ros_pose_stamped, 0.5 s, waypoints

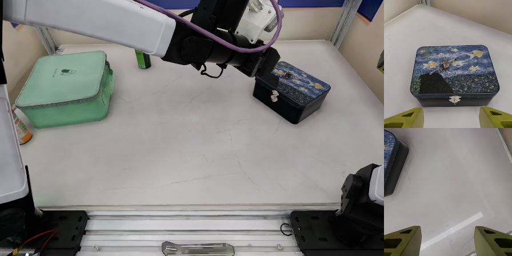R 224 -415 215, 29 -17 -94, -50 -86 0, 39. L 317 -173 201, 52 -74 -43, -82 -57 0, 40. Camera -150 -21 477, 67 2 -74, 1 -100 -3
right_pose: {position: {x: 0.2242, y: -0.4148, z: 0.2147}, orientation: {x: 0.951, y: -0.257, z: 0.164, w: 0.044}}
right_gripper: {position: 0.0387}
left_pose: {position: {x: 0.3170, y: -0.1733, z: 0.2006}, orientation: {x: 0.751, y: -0.392, z: 0.472, w: 0.244}}
left_gripper: {position: 0.0401}

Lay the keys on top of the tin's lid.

right_pose: {position: {x: 0.2246, y: -0.4156, z: 0.2141}, orientation: {x: 0.949, y: -0.261, z: 0.169, w: 0.047}}
right_gripper: {position: 0.0396}
left_pose: {position: {x: 0.3151, y: -0.1720, z: 0.1961}, orientation: {x: 0.755, y: -0.393, z: 0.465, w: 0.243}}
left_gripper: {position: 0.0397}
